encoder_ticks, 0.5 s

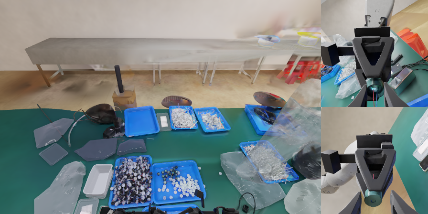R joints -15 -53 67 102 -84 -13 44, 317 -18 304, 0 100 1, 48 1 -87, 32. L joints -17 25 -19 -102 2 -41 60, 313 5 304, 0 -100 0, -86 0 -51, 18. Torso joints -50. Base. Camera 155 60 991, 78 -1 -62, 0 -100 1
1875,1443,2810,3204,1095,1898,2553,32,1857,2328,1827,892,2066,1584,2732,18,-50,0,0,2048

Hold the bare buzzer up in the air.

1875,1443,2810,3204,1095,1898,2553,27,1864,2328,1827,899,2066,1585,2732,13,-50,0,0,2048
